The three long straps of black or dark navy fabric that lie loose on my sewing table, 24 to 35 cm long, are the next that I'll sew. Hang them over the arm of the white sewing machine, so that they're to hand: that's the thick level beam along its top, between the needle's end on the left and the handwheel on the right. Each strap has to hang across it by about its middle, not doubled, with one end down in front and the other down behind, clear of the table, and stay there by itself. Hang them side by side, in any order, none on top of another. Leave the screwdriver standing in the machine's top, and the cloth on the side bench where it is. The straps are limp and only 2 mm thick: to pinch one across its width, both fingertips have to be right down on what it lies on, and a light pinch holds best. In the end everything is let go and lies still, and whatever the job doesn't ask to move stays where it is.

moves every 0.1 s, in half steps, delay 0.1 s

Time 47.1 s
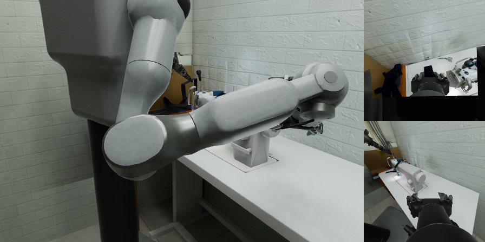C518 R581569433519559578597501475090e480547354 L515555599567570524529506404040e390463557

L564394506503510499500e536470498
L569398495503510499500
L564422476503508499500
L555444470
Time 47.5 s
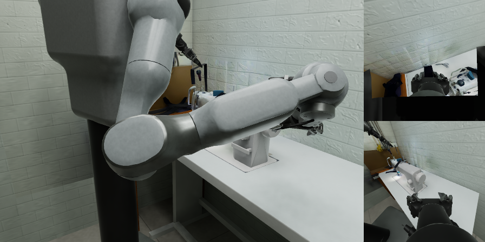C518 R581569433519559578597501475090e480547354 L529534597568571520521507403040e398456557

L549460462
L533472473e530466490
L531480468e530464490
L533488457
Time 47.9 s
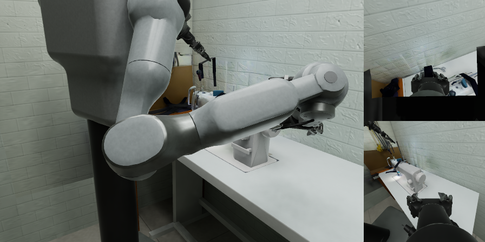C518 R581569433519559578597501475090e480547354 L537530591568570521522507403040e405451556

L545486438
L529488459
L528490461
L534492452500498500500e536472487
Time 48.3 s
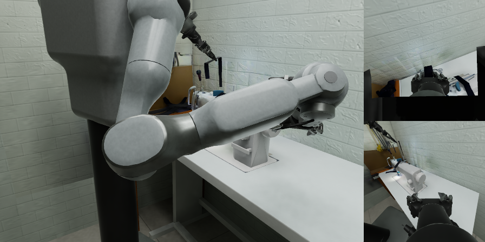C518 R581569433519559578597501475090e480547354 L543529583568571520521508403040e409448555

L544494431e545470483
L527494460
L525494463
L534492452
